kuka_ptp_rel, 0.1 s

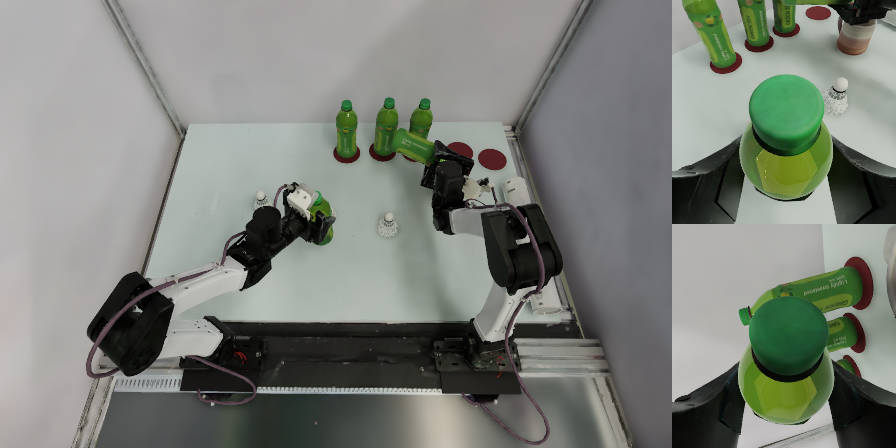R joints 12 103 48 40 25 105, 501 -242 158, 94 -24 -24, -19 19 -96, 66. L joints -36 72 29 33 4 1, 311 66 173, 76 -63 -17, -64 -77 -1, 66. Camera -178 4 939, 51 3 -86, 1 -100 -2

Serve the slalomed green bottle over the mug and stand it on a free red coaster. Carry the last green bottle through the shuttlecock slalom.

R: PTP_REL {A1 0.07, A2 0.00, A3 0.09, A4 -0.13, A5 0.24, A6 0.43}
R: GRIP(24.3)
L: PTP_REL {A1 -1.58, A2 1.88, A3 0.75, A4 0.67, A5 -0.29, A6 -0.08}
L: GRIP(24.4)
